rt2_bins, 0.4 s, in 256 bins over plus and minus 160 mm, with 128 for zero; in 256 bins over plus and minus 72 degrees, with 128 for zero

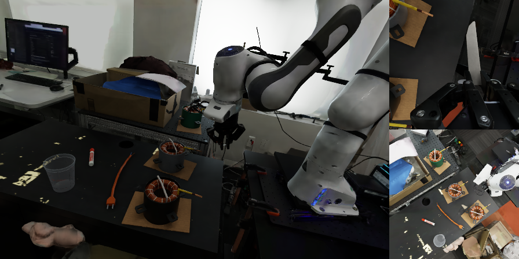R 326 -43 228, -17 -27 -95, -94 -24 24, 19. Camera 406 577 572, 6 -90 -44, -98 -14 16

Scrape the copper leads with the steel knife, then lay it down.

0 130 108 99 114 119 121 255
